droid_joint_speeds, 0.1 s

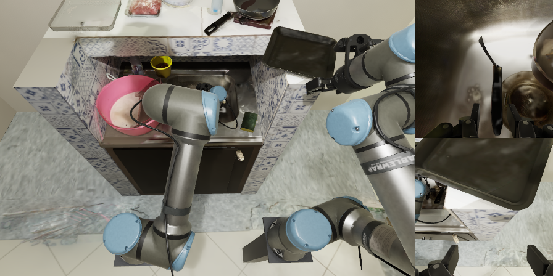R joints -72 -53 -112 -79 84 14, 367 -334 579, 48 2 -88, 3 -100 0, 88. L joints -105 -142 -92 -17 119 -15, 715 85 86, 43 38 -81, 16 -92 -35, 39. Camera -116 42 1085, 53 -2 -85, -2 -100 2

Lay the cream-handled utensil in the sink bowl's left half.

[0.00, 0.00, 0.00, 0.00, 0.00, 0.00, 0.00, -0.02, 0.08, 0.00, -0.09, 0.01, -0.02, 0.56]
